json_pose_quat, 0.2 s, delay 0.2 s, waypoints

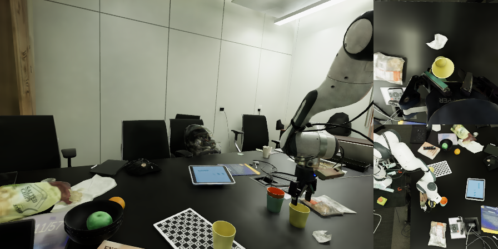R 480 -258 103, -1 0 -100, 0 100 0, 88. Camera 41 524 511, 89 -43 -13, -43 -90 6
{"arm": {"position": [0.480, -0.258, 0.103], "rotation": [0.004, 0.001, -1.000, 0.001], "gripper": 0.088}}

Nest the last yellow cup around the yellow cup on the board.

{"arm": {"position": [0.481, -0.258, 0.073], "rotation": [0.004, 0.002, -1.000, -0.005]}}
